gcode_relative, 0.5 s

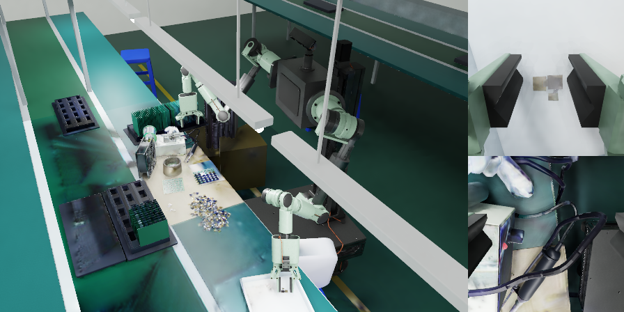R 402 -461 104, -1 -2 -100, -100 0 1, 75. L 356 686 31, 14 42 -90, 91 -41 -5, 33. Camera 867 1535 1282, -28 -78 -56, -94 34 0

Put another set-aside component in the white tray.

T2 G91 G1 X-1.3 Y0.6 Z19.5 A0.0 B0.0 C0.0 S34.0
